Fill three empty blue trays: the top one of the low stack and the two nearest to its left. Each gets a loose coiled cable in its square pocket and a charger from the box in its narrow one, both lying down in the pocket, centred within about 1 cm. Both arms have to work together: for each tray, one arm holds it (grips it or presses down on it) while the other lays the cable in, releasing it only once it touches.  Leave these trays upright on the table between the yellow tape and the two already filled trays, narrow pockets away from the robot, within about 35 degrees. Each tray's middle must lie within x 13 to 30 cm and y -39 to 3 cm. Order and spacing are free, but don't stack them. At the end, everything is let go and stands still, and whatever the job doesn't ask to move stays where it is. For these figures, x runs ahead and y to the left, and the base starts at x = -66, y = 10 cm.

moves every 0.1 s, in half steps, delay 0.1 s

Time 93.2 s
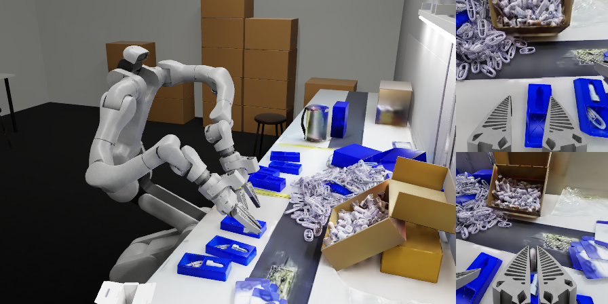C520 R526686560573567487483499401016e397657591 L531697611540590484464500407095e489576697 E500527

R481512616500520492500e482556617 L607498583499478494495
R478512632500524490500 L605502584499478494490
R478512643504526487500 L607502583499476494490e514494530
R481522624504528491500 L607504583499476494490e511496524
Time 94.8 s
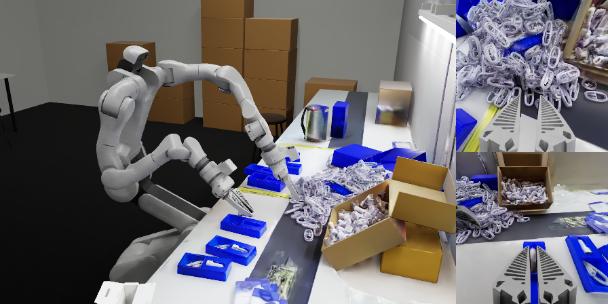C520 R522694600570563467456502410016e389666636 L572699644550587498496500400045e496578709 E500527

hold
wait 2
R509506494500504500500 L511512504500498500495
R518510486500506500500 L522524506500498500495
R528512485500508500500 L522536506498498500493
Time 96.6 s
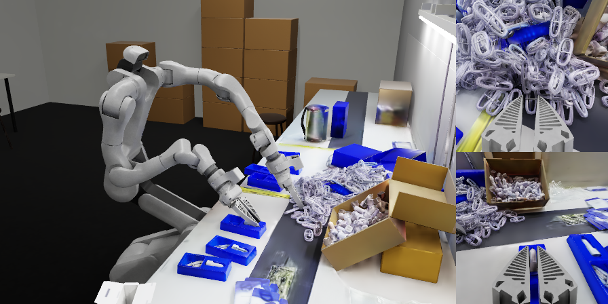C520 R528701594567563461449501414027e395665642 L578709646550587499498500400031e494586705 E500527

L500502498500500500490
L500500498500500500490
L500500500500500500495
L500500500500500500495
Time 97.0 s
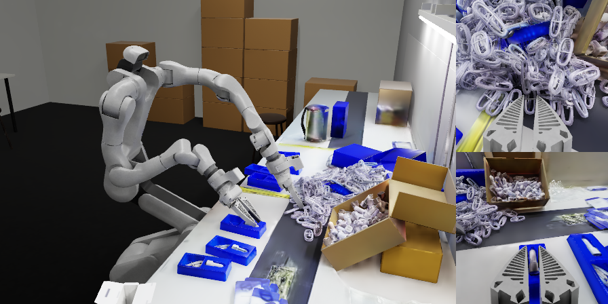C520 R528702594567563461449501414027e395665643 L578709646550587499498500400027e494586705 E500527

L500500500500500500495
L500500500500500500505
R500480500500498500495
R500460500500496500495
R500464492502478498490 L494480499
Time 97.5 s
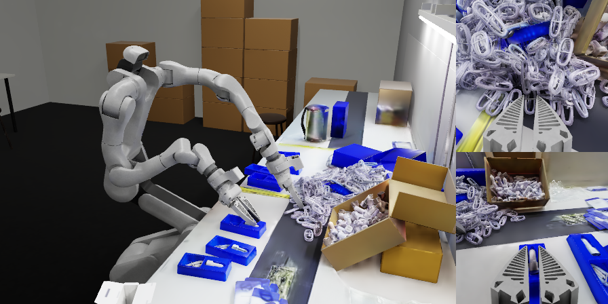C520 R527698595568564464452501412020e394665636 L577709646550587498497500400027e495585706 E500527

R502480487501460496490 L488462500
R494494479495450497491 L472434501
R484508481496446499494 L456416504
R483508477496444499495 L430428485502516502500
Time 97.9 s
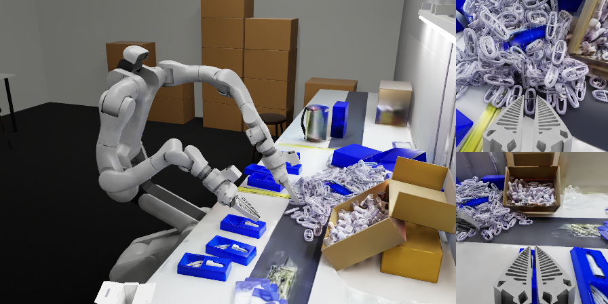C520 R528696592578561485480503402004e389664617 L570700645549587498496500400027e496578710 E500527

R481512477496444501500e430432314 L414448467503534506500
R483516485496444501500e449418337 L404472453506548509500
R486518490496444501500 L402484445506554511500
R488520492496444503500 L400492444508556511500
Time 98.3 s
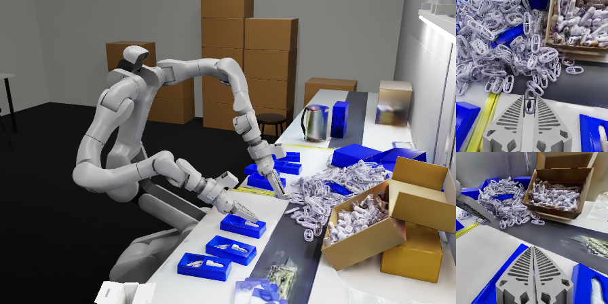C520 R527697591579559517519503402000e380653587 L550694636541590488467502406027e496568714 E500527

R492516491494446503500 L397494442508556511500
R496512491496452501500 L395496441509556513500
R504500491498460498500 L395496441509556513500
R510498488497476496500 L399498440508556511500
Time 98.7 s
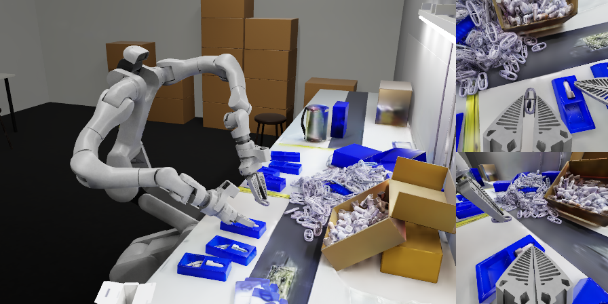C520 R524702592567561542551503414000e383643574 L529694624526594479433502425027e493565709 E500527

R512500490497488496500 L397500438508556511500
R509506494 L406510432508550509500
R505508495 L417520428507544505500
R503506495 L438526441505532503500e475540444
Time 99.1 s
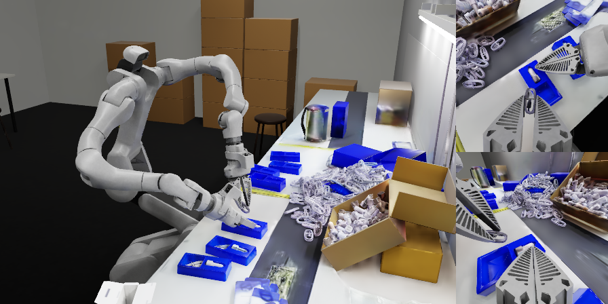C520 R525702591566560546556501417000e386642572 L511696611513596476412500453027e488566699 E500527

R501506494 L455524456503520504500e482542461
R499506494 L477520484503508504500
R499506494 L489510496
R499506494
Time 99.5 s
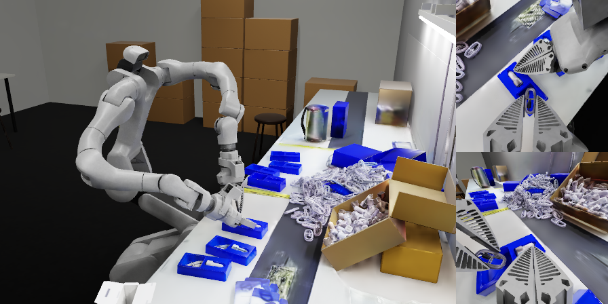C520 R525702591566560546556501417000e387642572 L506699605509597476408500461027e485570692 E500527

R499506494
R499506494
R499506494
R499506496
R499506494
R499502494 L502506498
R499500494 L505514495
R499502494 L503522495
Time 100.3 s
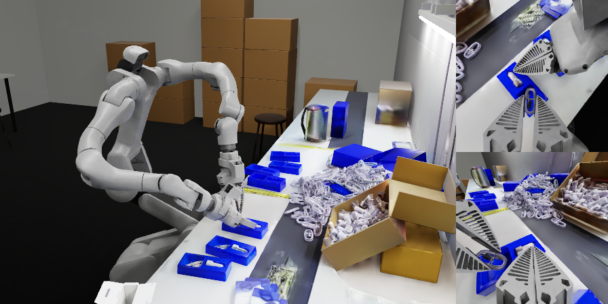C520 R526702591566560546556501417000e387642572 L506700605510597476408500462027e484572691 E500527

R499502496 L502524498
R499502496 L500526498e509530504
R499502496 L500526498e511534506
R499502496 L497530507
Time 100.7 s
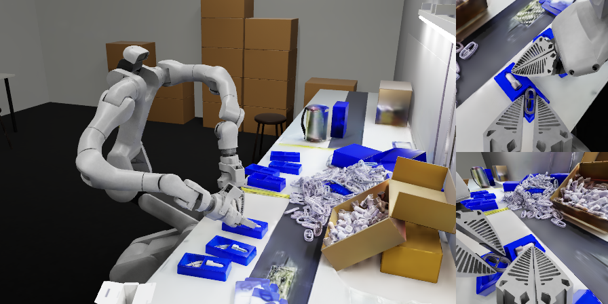C520 R526702591566560546556501417000e387642572 L506704604510597476407500462027e484575690 E500527

R499502494 L501526506
R499502494 L502518502
R499502496 L502514500
R499502496 L502512498e507520505
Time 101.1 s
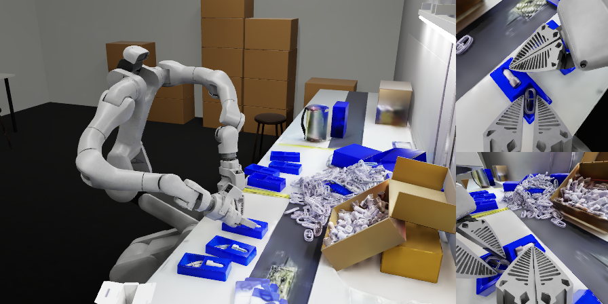C520 R526702591566560546556501417000e387642572 L506708605509597477408500462027e485579691 E500527

R499502496 L502512498e507522507
R499502496 L499512504
R499502496 L503506506
R499502496 L503502504
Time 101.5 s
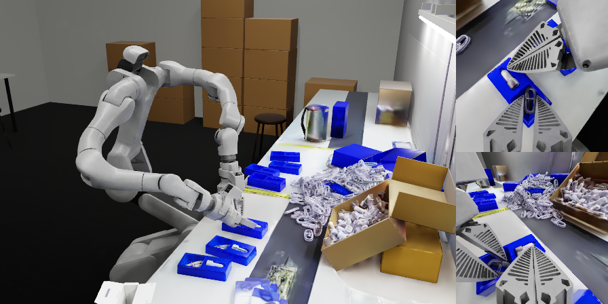C520 R526702591566560546556501417000e387642572 L506709604509597476408499462028e486581691 E500527

R499502496 L503502504
R499502496 L503502504
R499502496 L503502506
R499502496 L503502504
R499502496 L501502504
R499502496 L501502504500500500514
R499502496 L501502504500500500507
R499502496
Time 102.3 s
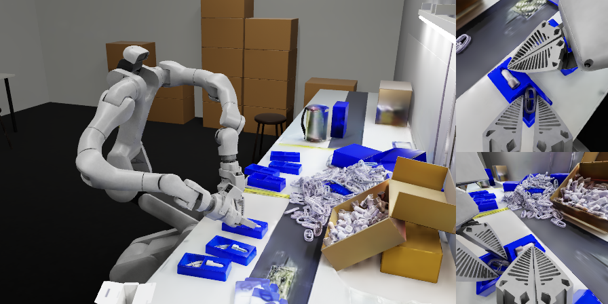C520 R526702591566560546556501417000e387642572 L506709604509597476408499462033e486581691 E500527

R499502494
R499502494
R499502496
R499502496
R499502494
R499502494 L499482504
R499502496 L498464509
R499502494 L508448519500496500500
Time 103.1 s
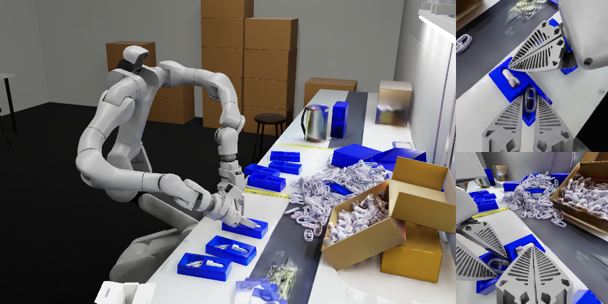C520 R525702592566560546556501417000e387642572 L505707605509597476408499462033e487580694 E500527

R499502494 L522442530500494498500
R501482494 L555444555500486498500e539478568
R503464495 L579448575498480498500e542482584
R538452505500510500533 L580464601500478500540
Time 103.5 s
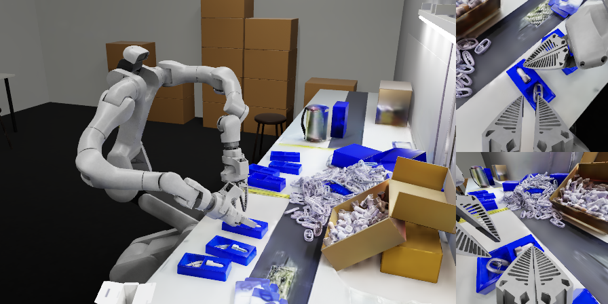C520 R527698590566561544555500416007e390642572 L515696618512597478412500453041e494574708 E500527

R568454514500518500533 L574468610500480500540
R605448517502524498521 L561476617498480498540
R624448519503526493500 L548486625498480498529e525498632
R634444519502528491500 L539492629496482501519e513502634
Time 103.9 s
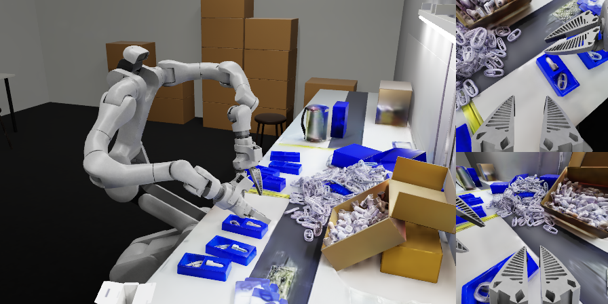C520 R542694592572561533542500409033e399645574 L525692638515597480417502444091e499572726 E500527

R634442521503528493500 L533498630496482503507
R635440523503528493500 L535498630498482500500
R634442521505528493500 L538492627498482498500
R634448521505528493500 L539492629498482498500
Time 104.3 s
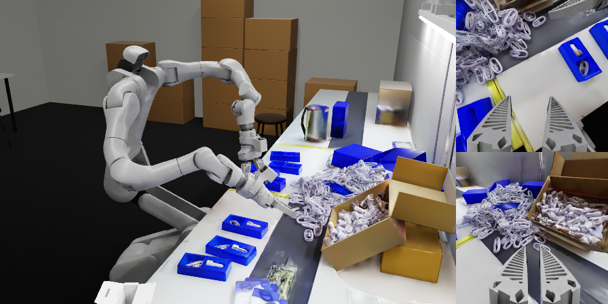C520 R567688595579559518522500403033e421651585 L531693664516597481424500436096e498572750 E500527

R634456519501528496500 L535492630498484498500
R634468519502528500500 L531494632498484498500
R636474517503526504500 L531494632498484500500
R627484515503522506500 L531494632498484500500
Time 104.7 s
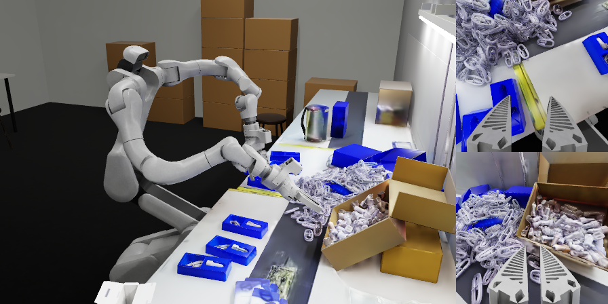C520 R591686596580560502502500400033e444647601 L537693690519596482431500428096e491572770 E500527

R618486512501520506500 L531494632500484500500e443514584
R591484509501516504500 L526502625500484500500e445518574
R569480511502510502500 L515518623498484502500
R538482505 L513522610498486500500
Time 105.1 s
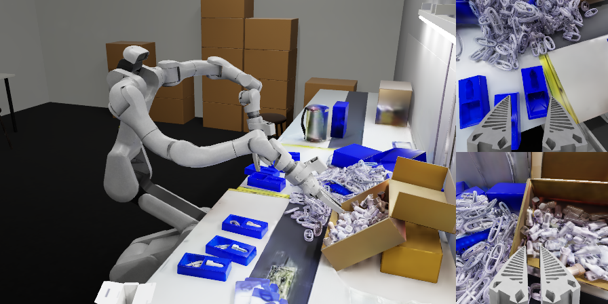C520 R609687597576564493490501401033e462635613 L544694718522596484439500421096e480574785 E500527

R517480503 L515520599498488500500
R508486500 L510520575498490500500
R506490499 L509516557500492500500
R506488499 L505508526
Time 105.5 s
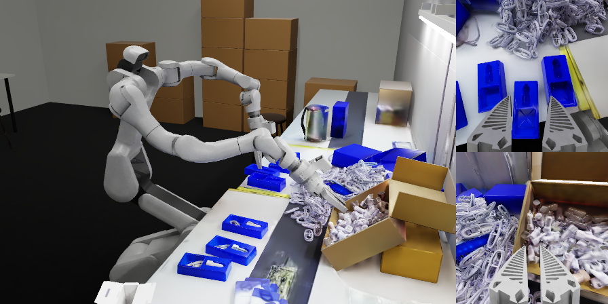C520 R610687598576564493490501401033e464632615 L546697732523596485443501418096e474576791 E500527

R504488499 L501502508
R504492499
R502496500
L501498496
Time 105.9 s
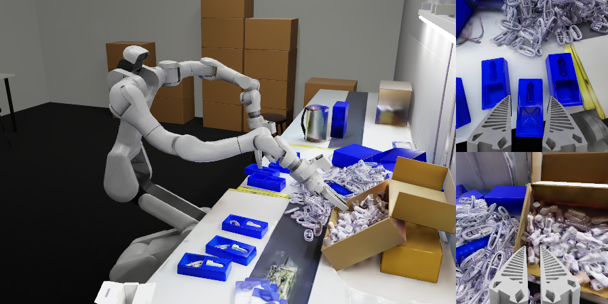C520 R610685598577564493490501401033e465631615 L546698733523596485444501417096e474577791 E500527

L501498496
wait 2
R514510499500498500495 L505516495498500500495
R528522499500496500495 L509532494498500500495
R530524498500494498495 L509540496498500500492
R528522499 L507538495
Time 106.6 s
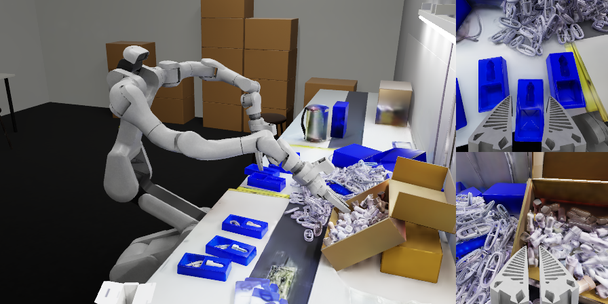C520 R615690597577564495493501400027e467628616 L547703732522596484444499417089e475578790 E500527

R518520499 L505532495
R509514502 L505528495
R503512504 L504516497500500500495
R501516504 L502506498500500500495
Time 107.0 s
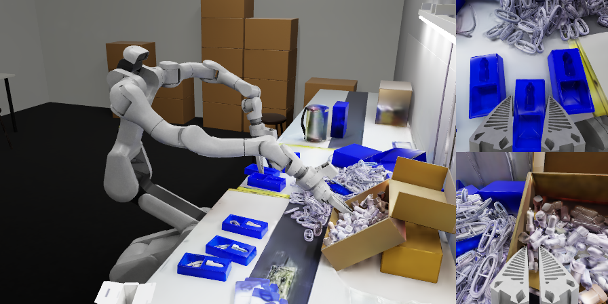C520 R616693597577563495493501400026e469625618 L548707732522596484444499417085e477580789 E500527

R501514504 L504502499500500500490
R501514504 L504502499500500500490
R500508502 L502500500502500500490
R501504504 L502500500502500500495
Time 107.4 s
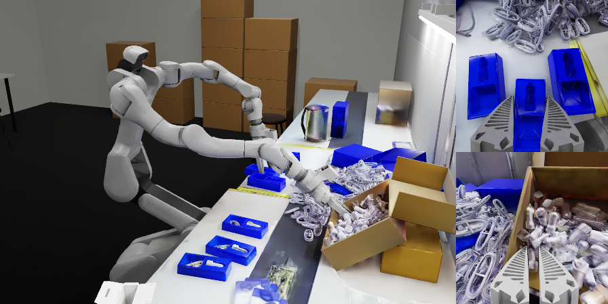C520 R617695597577563495493501400026e470624618 L548707731522596484444499417083e477579789 E500527

R499504504500498502495 L500478500500500500495
R499504504500498502495 L500456500500500500495
R498504502500500500490 L502436502500500498505
R498502502500500500490 L504428501
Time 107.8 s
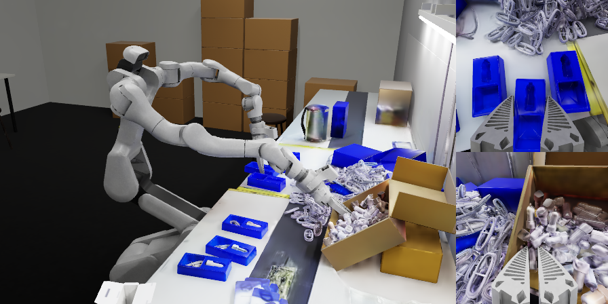C520 R617694597578563495493501400017e470623618 L548701731522596484444499417083e476578789 E500527

R496508503500500502492 L496444470500498500500
R492514500500500502495 L490462439
R488494502500500502495 L491480400502496500500
R484474501500500502495 L499490378502494498500
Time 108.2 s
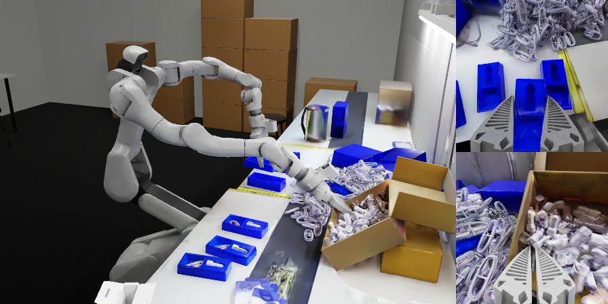C520 R617692598578563495494500400009e468626617 L545693721522596485447499415083e479575786 E500527

R460468502502500498495 L503494365500494498500
R460484502501500496505 L502496416
R439496499501500496500 L501498418500496498500
R406488498501500494500 L499500396500492500500
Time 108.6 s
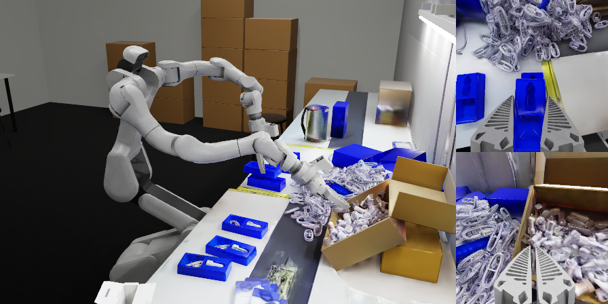C520 R611684598580560495494501400009e459637612 L546692702523596486450499413083e488575774 E500527

R373490494500498492500 L497500368500492500500
R357518484 L498500368500492500500
R357532476498496502500 L495500367500492500500e541486384
R361534473 L493502365500492498500e534484378
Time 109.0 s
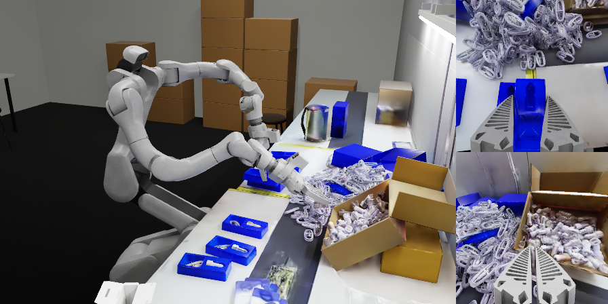C520 R587681595583556496495501400009e439652606 L544694677522597487456498410083e496575757 E500527

R363530473501496504500 L499494364501492496500
R361530475501494504500 L487504366500492498500
R361530475499494504500 L475516368500494500500
R368530478499496506500 L462532375500494500500e495512375
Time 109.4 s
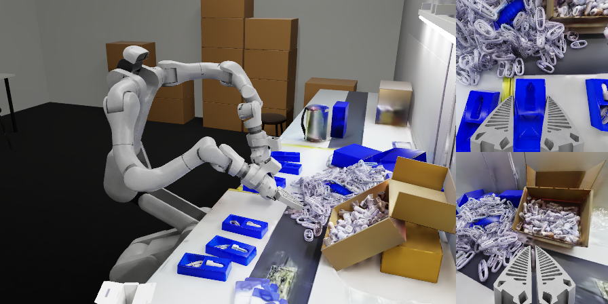C520 R558683587583556498497501400009e415659598 L541696649525596489462500407083e499576731 E500527

R375530483501496506500 L455538378500494500500e485514375
R405526491501496504500e400494466 L459530388500494498500
R430522497e421488468 L458530396
R464512494 L467536433500496502500
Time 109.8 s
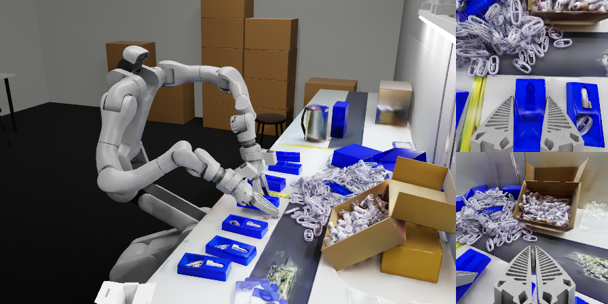C520 R543686584582557500499501400009e400660594 L535701630526596490465500406083e497579714 E500527

R486508501 L479534463e480506447
R496502503 L489524486e485490466
R499500504 L502504487
R499500504e493492485 L505496493498500498514
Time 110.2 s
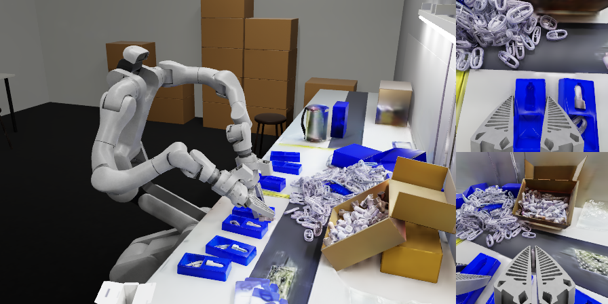C520 R541687584582558499499501400009e396659592 L532707626525596490466500406084e494581705 E500527

R499500504e493492485 L504496497500500500514
R498504498 L504496499500500500510
R498504502
hold
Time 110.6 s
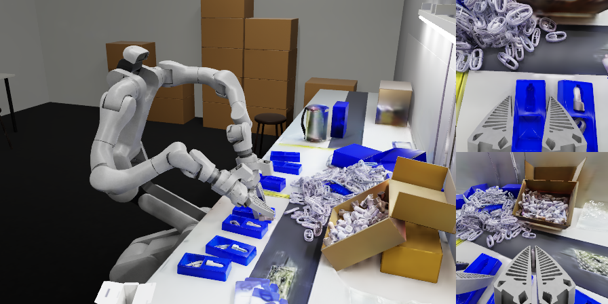C520 R541687584582557499499501400009e396658591 L533707625526596490466499406095e494581705 E500527

hold
hold
hold
hold
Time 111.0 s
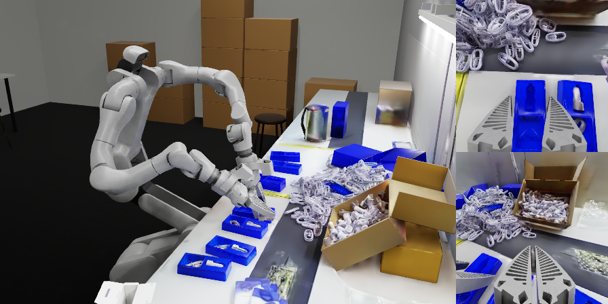C520 R541687584582558500499501400009e395658591 L533707625525596490466499406095e494580705 E500527

L498480500
L500458500
L528442521500500498500
L555438545499498496500e509446537
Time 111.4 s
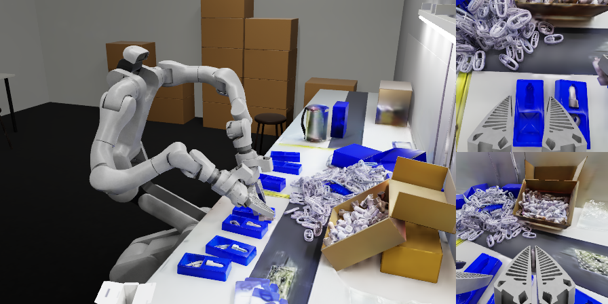C520 R541687584582558500499501400009e395659591 L533700626525596490465499406095e495577708 E500527

R496502521500504500500 L584462570499498494495e513458548
R493502540500508502500e505514528 L602482578496498491495
R486502578503516504500e515530568 L608500587498498490490
R485496594500522502500 L606506588499498492490
